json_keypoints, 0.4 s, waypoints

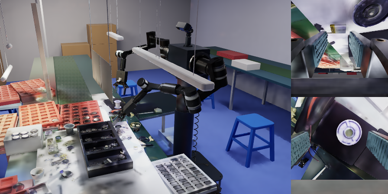R 420 -420 142, 17 14 -98, 61 -79 0, 82. L 582 42 104, 68 -19 -71, 27 96 0, 35. Camera 942 1677 896, -32 -88 -34, -94 34 0
{"right": {"points": [398.8, -435.9, 258.6, 388.3, -379.1, 141.6, 451.2, -460.0, 141.5]}, "left": {"points": [500.6, 64.3, 188.7, 589.4, 68.1, 103.6, 574.7, 15.3, 103.5]}}

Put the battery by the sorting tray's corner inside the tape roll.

{"right": {"points": [398.9, -435.8, 258.6, 387.6, -378.3, 141.6, 451.8, -460.6, 141.6]}, "left": {"points": [500.9, 63.8, 178.9, 590.1, 68.7, 93.8, 574.7, 13.6, 93.8]}}
